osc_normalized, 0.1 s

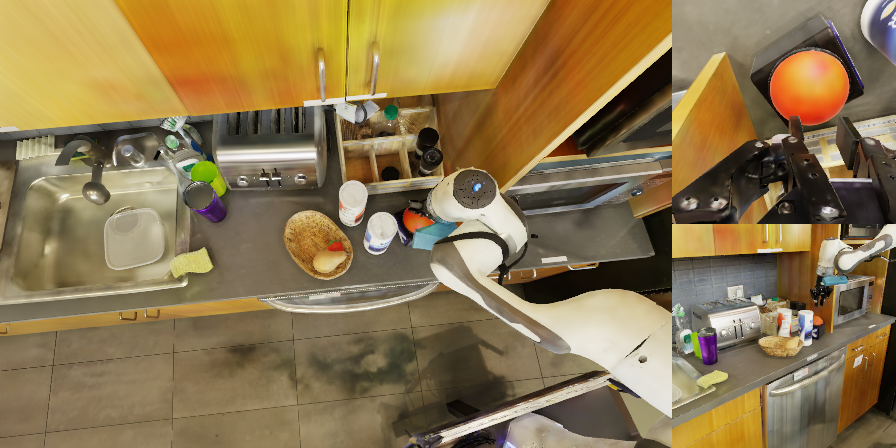R 642 106 198, 18 -10 -98, 47 88 0, 31. Camera 435 425 1095, 28 -9 -96, -33 -95 -1

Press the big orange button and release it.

[-0.090, 0.020, 0.087, 0.001, 0.004, 0.001, -0.64]
